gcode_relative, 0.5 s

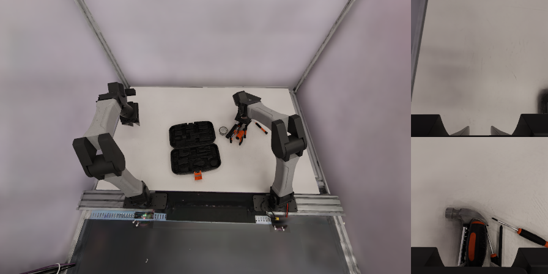R 439 -188 34, 50 -27 -82, -46 -89 1, 32. L 348 385 129, 39 6 -92, 14 -99 0, 30. Camera -123 14 843, 49 1 -87, 2 -100 0

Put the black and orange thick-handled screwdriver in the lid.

T1 G91 G1 X-9.4 Y-0.3 Z-3.6 A1.3 B4.1 C-1.4 S31.5
T2 G91 G1 X0.0 Y0.0 Z-0.7 A0.0 B0.1 C0.0 S30.1
